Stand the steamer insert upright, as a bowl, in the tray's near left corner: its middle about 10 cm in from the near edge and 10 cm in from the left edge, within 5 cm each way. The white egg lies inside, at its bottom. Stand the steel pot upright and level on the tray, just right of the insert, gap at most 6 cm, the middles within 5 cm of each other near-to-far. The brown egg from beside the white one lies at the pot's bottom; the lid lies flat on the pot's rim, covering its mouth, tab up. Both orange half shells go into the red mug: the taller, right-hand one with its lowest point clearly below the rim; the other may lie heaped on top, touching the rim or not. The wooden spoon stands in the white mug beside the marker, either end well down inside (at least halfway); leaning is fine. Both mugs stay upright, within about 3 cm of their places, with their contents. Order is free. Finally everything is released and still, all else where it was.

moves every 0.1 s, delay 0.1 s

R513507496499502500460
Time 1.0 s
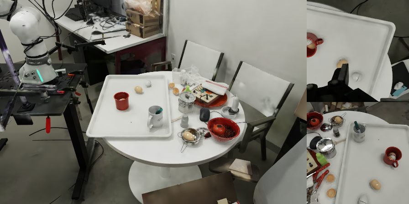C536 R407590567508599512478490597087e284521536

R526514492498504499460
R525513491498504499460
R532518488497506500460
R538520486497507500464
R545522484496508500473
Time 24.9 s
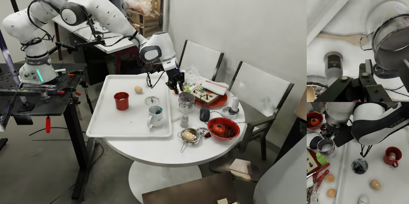C536 R540675512534593487570484570037e412566530

R508498496
R505496499
R502496501
R500497502
R498498501
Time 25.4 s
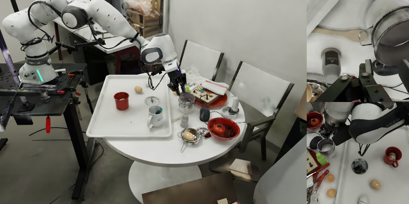C536 R542675510536593487569483570037e412569529

R498499501
R498499500
R498499500
R498499500
R498499500
R498499500
R498499500
R498499500
R498499500
R498499500
R498499500
R498499500
R498499500
R500510500
R502520500500499500500
R502520500
R506524498
R509525497
R512524496
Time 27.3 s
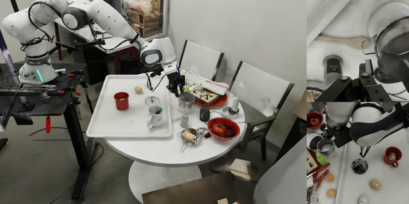C536 R540680511533594488569484571037e413571529

R514519496
R515517496499500497500
R515516496499500497500
R515515496499500497500
R514516496
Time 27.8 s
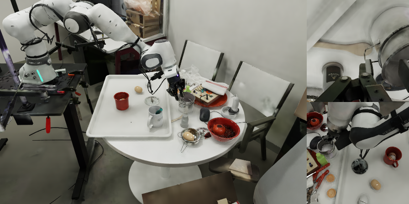C536 R541684511533594488569484571037e413575529

R513516496
R512516496
R512513496
R511510496
R510508496
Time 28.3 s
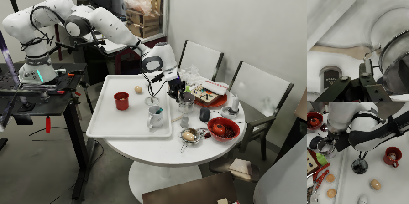C536 R542688511534593489569484571037e414580529

R509506496
R509506496
R509506496
R509504496
R509500496
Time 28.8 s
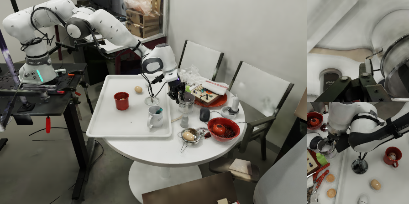C536 R542690511534593488569484571037e414582530

R509495496
R507493497
R504494498
R501497500
hold
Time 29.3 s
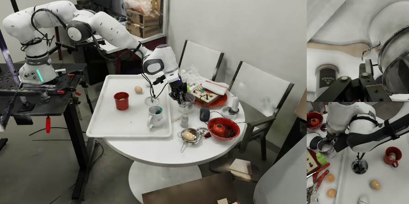C536 R545689510536593487569483571037e414585530

R498500501
R498501500
R498501500
R498501500
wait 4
R499500500500500500464
R499500500500500500464
R499500500500500500467
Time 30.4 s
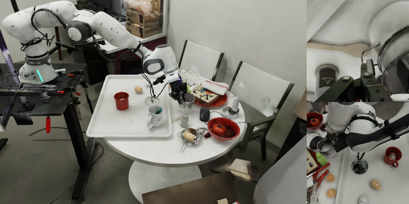C536 R545690510536593487569483571023e414585530

R499499500500500500477
R499499500500500500487
R499499500500500500490
R499499500500500500490
R499499500500500500490
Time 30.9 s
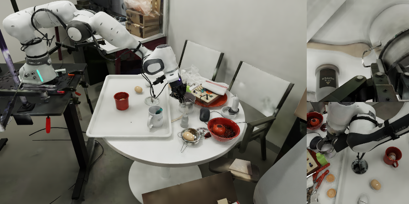C536 R545690510536593487569483571011e414585530

hold
hold
hold
hold
hold
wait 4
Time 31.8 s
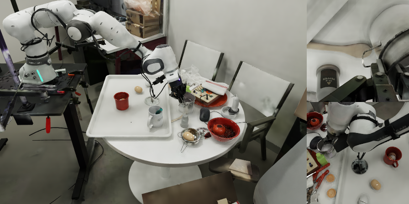C536 R544690510535593487569484571011e414583530

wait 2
R501490500
R501480500
R501470500
R500463500500499500490
R492454505500494502490
R484448510501490504490
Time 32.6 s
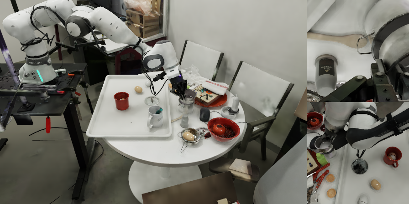C536 R545681510537592487567483572011e413576529

R473453518501487505490
R464460525502485505490
R457468530502484505490
R464478525501487504490
R463483526501487503490
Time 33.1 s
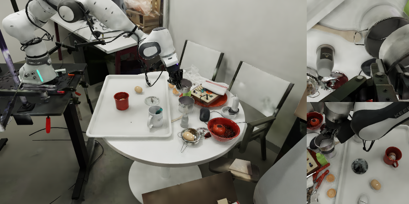C536 R537667516534594493557486581011e409558528

R462486528501485502490
R459487532501483502490
R468487525501486501490
R467487526500485501490
R466488527500484501490
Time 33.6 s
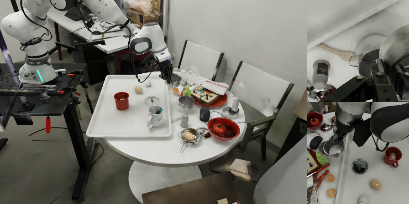C536 R525665524531595498545487588011e404546527

R463490531500482501490
R472491524500485500490
R471491525500484499490
R470492526500483499490
R466493530501481499490
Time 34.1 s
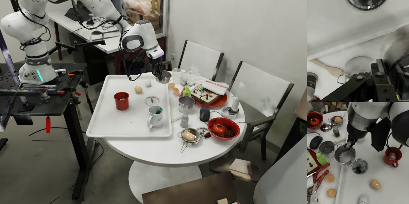C536 R511664534529596505528487595011e398538526

R476493522500485499490
R476493523500485498490
R475494524500483497490
R471495529501481497490
R468497531501480497490
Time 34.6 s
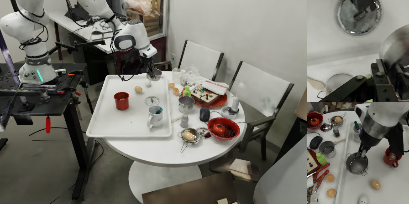C536 R500666542527596510512486598011e393533524

R467497531501480497490
R468497530501480497490
R469498530501479496490
R470499530501479495490
R471499530502479495490
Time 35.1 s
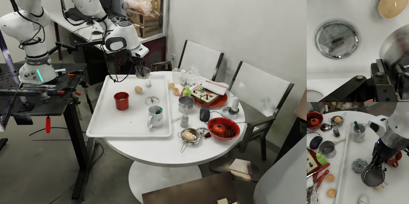C536 R483669554523595519486484598011e389530521

R471501531502480495490
R472501531502480494490
R473502531502480494490
R484498524502485494490
R486500524502486494490
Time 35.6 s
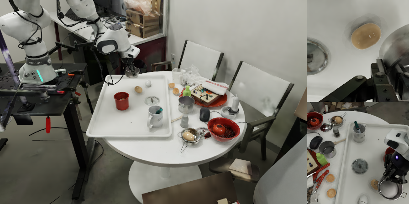C536 R468674564520595526465483592011e387529519

R485502525502485494490
R481506529503483493490
R488504525503486494490
R488508526503486494490
R487513527503486493490
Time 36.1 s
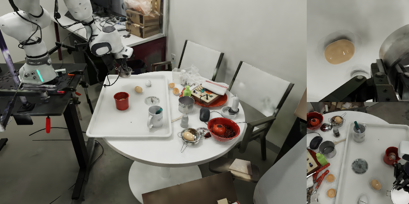C536 R458676570519594530451483586011e388529519

R484518530504485493490
R490515527503487494490
R491519527504487494490
R493523526503487493490
R492527526503487493490
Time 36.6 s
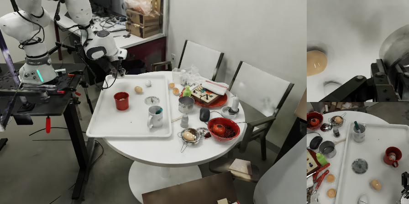C536 R448682577518592534439483577011e391533521

R497522522503490494490
R503523519503491495490
R509522515503492495490
R512523512503493495490
R515519511503494495490
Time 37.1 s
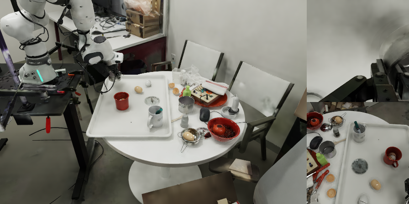C536 R441691581516591537431483571011e398539524

R517518512502496496490
R518517512502497496490
R519516512502497496490
R519514511502497496490
R518513511502497496490
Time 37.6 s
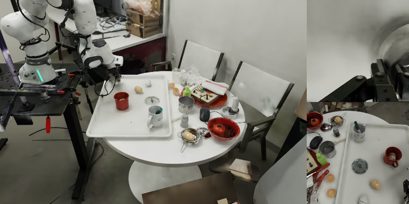C536 R441695582516591538430483570011e401543525

R518513510502497496490
R518513510502497496490
R518513511502498496490
R518510511502498496490
R517508511502498496490
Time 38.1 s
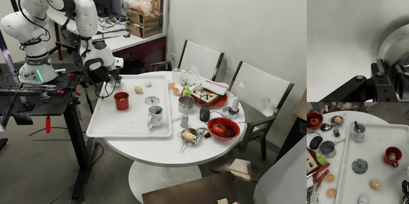C536 R441698581516591538430483570011e403546525

R517506511502498497490
R517505510501498497490
R517505510501498497490
R517505510501498497490
R515505509501498497490
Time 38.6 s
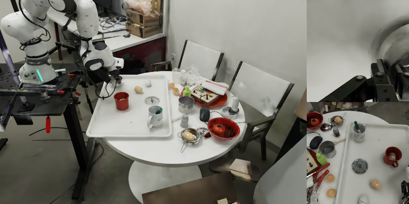C536 R443699582517591539430484569011e404547525

R510504507501498498490
R506502504
R502500501
hold
R499498499
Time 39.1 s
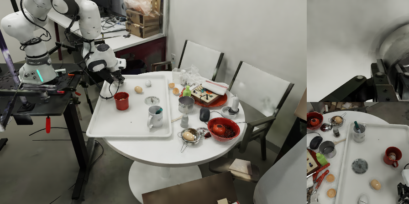C536 R445701584518590539428485568011e405550526

R499498499
R499498499
R499498498
R499498498
R499498499
R499498500
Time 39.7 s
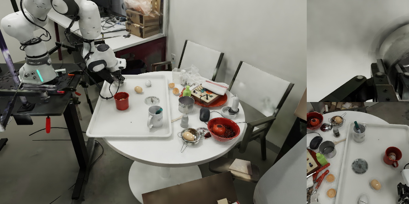C536 R446700584518590540428485568011e405550526

R498498501
R498498501
R498498501
R498498501
R498498501
R499498500
hold
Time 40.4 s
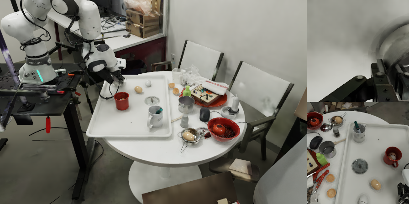C536 R445700584518590540428484568011e405550525

hold
hold
hold
hold
hold
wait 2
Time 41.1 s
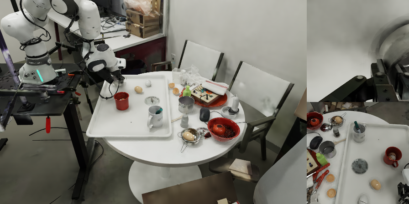C536 R445700584518590540428485568011e405549525

hold
hold
R499501500500500500526
R499501500500500500526
R500501500500500500525
R500501500500500500516
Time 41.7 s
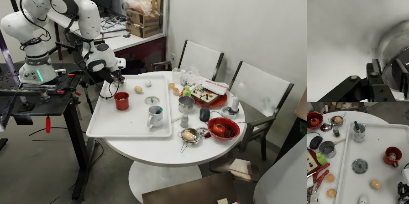C536 R445700584518590540428484568025e404549525

R500501500500500500506
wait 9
R499489497
R498477495
R505466488
R511458480499501500500
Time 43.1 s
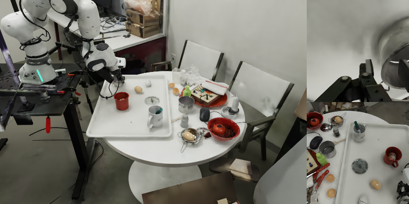C536 R446696584519589541428485567036e402547523

R521462472498501499500
R528468469497502499500
R531475470497502500500
R526484480
R530488481499501499500
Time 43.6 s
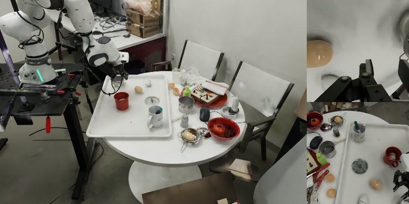C536 R454686575521590539429487569036e394540514

R535490480
R540490478499500498500
R535493482e495509482
R537495482499499498500
R539497483500500498500
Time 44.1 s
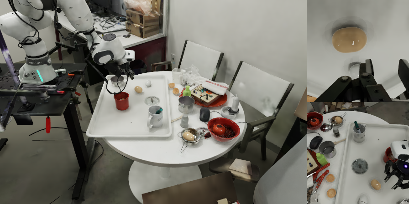C536 R465680566524590536430491571036e390539508

R544497481
R538499485501500498500
R539499484
R541500483501500498500
R546498481501501498500
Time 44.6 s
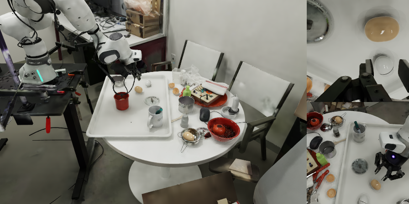C536 R477678559527591533430494571036e389541505

R539499485
R540500484501500498500
R542500483501500498500
R546500480501500498500
R540501484
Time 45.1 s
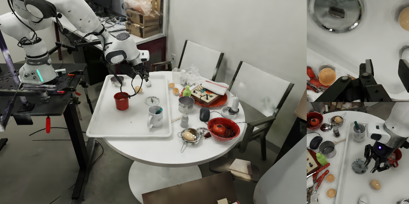C536 R491675550530590531431498573036e391546502

R541501483501501498500
R543502482
R547502480501501498500
R541503485
R542504485501500498500
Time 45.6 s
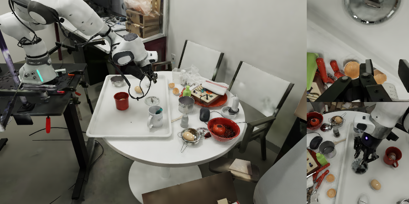C536 R503674543533590529433501574036e392550500

R545505485501500498500
R550504482501500498500
R543505487
R544506486501500498500
R546508485501500498500
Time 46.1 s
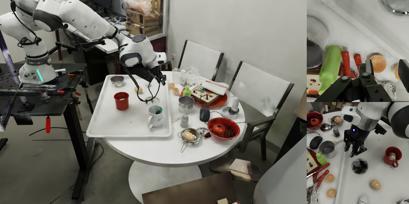C536 R516673535535589527433504574036e396557500

R550509482501501498500
R543509485
R542511487501500498500
R540513488
R539514489
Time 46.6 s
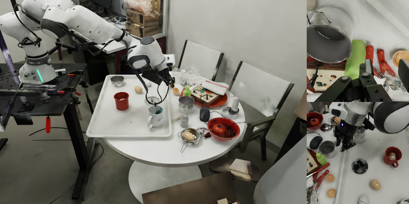C536 R529674528538589526434506575036e400566502

R536513490501500499500
R531513492
R524514495
R519516498
R516516499
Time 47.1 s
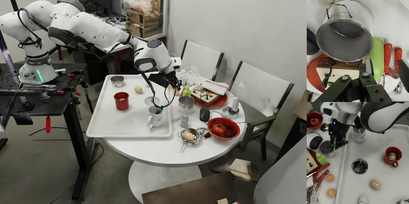C536 R537676525539589525435507575036e404574505

R514516500
R513515500501500499500
R513515500
R512513500
R510511500
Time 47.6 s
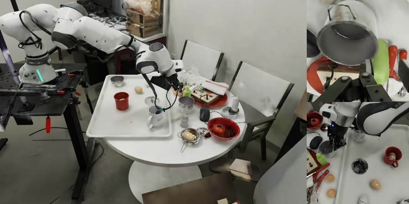C536 R539680525539589525435507575036e405579506

R509509499
R507507499
R507506499
R506506499
R506506500
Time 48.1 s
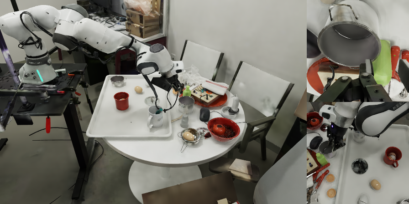C536 R540681525540588525435507576036e406581507

R505505500
R504504499
R503502499
R501500498
hold
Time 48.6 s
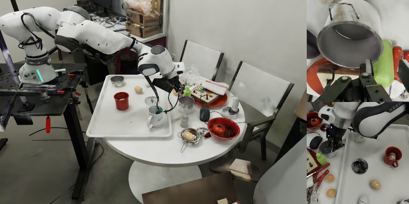C536 R542682525540588526435507575036e407583509

hold
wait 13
R502509501
R505518502
R506518501
R510523502
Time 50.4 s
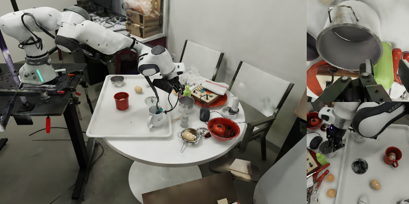C536 R541684526538589526434506575036e407584509

R512525501
R513525500
R512521499
R512519498
R511517497
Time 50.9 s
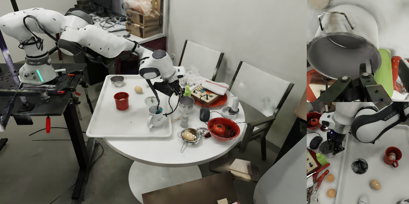C536 R542690527538589526434506575036e408589512

R511516497
R510516498
R510517498
R510517498
R509515497e505519519
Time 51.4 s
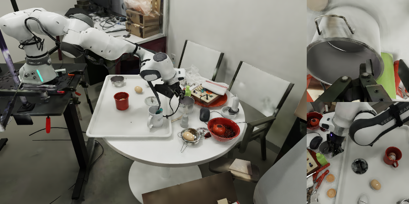C536 R543693528538589526434506575036e409593515

R508512496e504516516
R508509496
R508505496
R507505496
R505506495
